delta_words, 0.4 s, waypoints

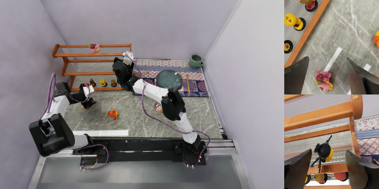R -115 621 603, -4 14 99, 96 27 0, 69. L -312 740 423, 63 53 56, 53 23 -82, 75. Camera 859, 2 86 52, 100 -2 0

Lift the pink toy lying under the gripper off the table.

R up 16 near 11 tipleft 1 close 1 L left 36 down 12 away 2 tipnear 13 tipright 5 open 1
